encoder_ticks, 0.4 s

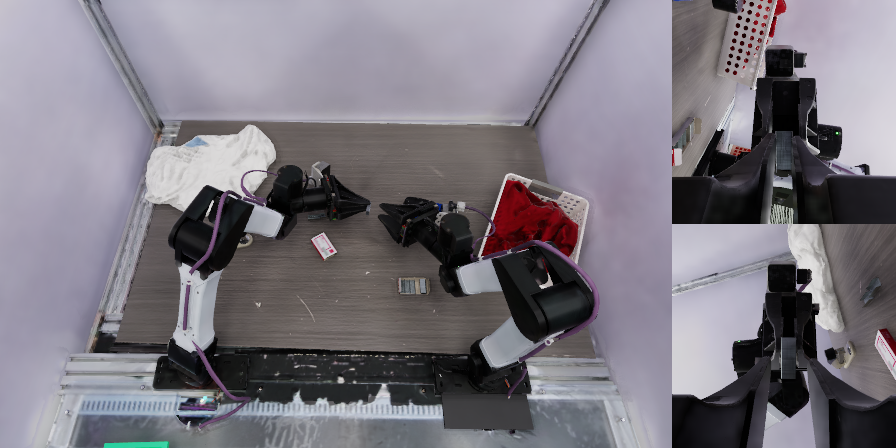R joints 18 91 21 58 -16 98, 343 -103 136, 80 57 -20, -27 5 -96, 29. L joints -27 123 61 51 49 -96, 368 -51 132, 23 -97 -12, 28 -5 96, 11. Camera -166 -1 948, 50 2 -86, 1 -100 -1
2258,3083,2291,2706,1868,3158,29,1737,3447,2747,2625,2607,958,11

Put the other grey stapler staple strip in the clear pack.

2285,3090,2301,2703,1890,3162,30,1738,3446,2746,2618,2608,961,7
